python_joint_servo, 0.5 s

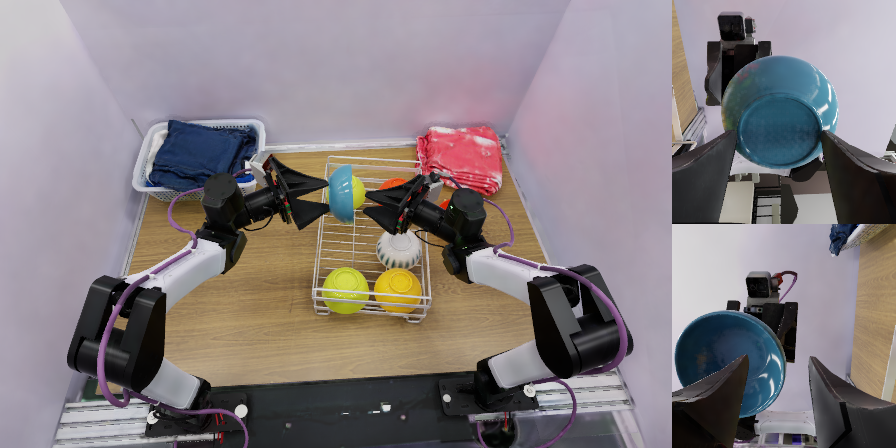R joints 14 84 37 48 -37 91, 349 -81 255, 62 78 1, -2 3 -100, 49. L joints -20 90 52 43 47 -97, 336 24 305, 38 -92 5, 4 7 100, 71. Camera -134 25 896, 56 -3 -83, -6 -100 0
right.servo_j([0.246, 1.472, 0.648, 0.836, -0.651, 1.595])
right.gripper.move(0.049)
left.servo_j([-0.358, 1.568, 0.906, 0.747, 0.822, -1.696])
left.gripper.move(0.071)

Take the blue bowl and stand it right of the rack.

right.servo_j([0.246, 1.475, 0.646, 0.858, -0.649, 1.599])
right.gripper.move(0.050)
left.servo_j([-0.356, 1.572, 0.921, 0.745, 0.828, -1.693])
left.gripper.move(0.030)
